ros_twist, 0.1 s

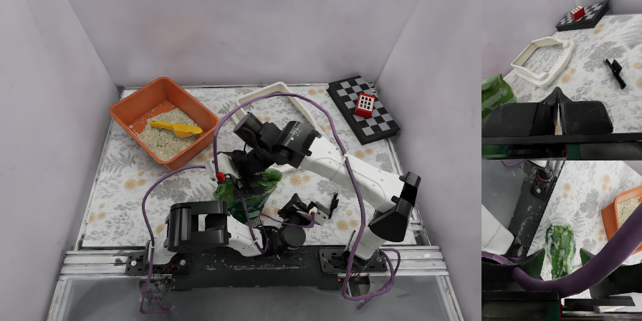R 153 57 255, -16 65 -74, 90 40 16, 72. L 176 -134 110, 90 -43 -7, -41 -78 -47, 0. Camera -178 34 940, 51 1 -86, -1 -100 -1

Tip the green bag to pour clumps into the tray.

right_twist: {linear: {x: 0.000, y: 0.000, z: 0.000}, angular: {x: 0.00, y: 0.00, z: 0.00}}
right_gripper: {position: 0.031}
left_twist: {linear: {x: 0.000, y: 0.000, z: 0.000}, angular: {x: 0.02, y: 0.00, z: -0.01}}
left_gripper: {position: 0.000}
